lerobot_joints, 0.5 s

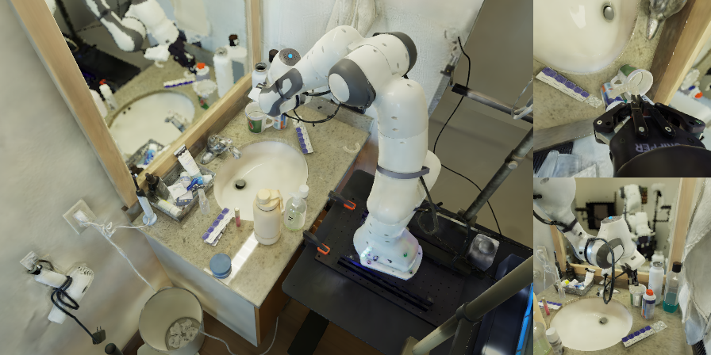R joints -9 20 -13 -127 7 172 58, 602 -262 168, 37 -20 -91, 93 11 36, 8. Camera -1 673 1193, 32 -50 -81, -84 -54 0
{"j1.pos": -9.2, "j2.pos": 20.1, "j3.pos": -13.3, "j4.pos": -127.0, "j5.pos": 6.7, "j6.pos": 171.7, "j7.pos": 57.7, "grip.pos": 9}

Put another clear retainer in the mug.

{"j1.pos": -10.1, "j2.pos": 27.1, "j3.pos": -10.9, "j4.pos": -117.1, "j5.pos": 8.9, "j6.pos": 169.5, "j7.pos": 58.0, "grip.pos": 0}
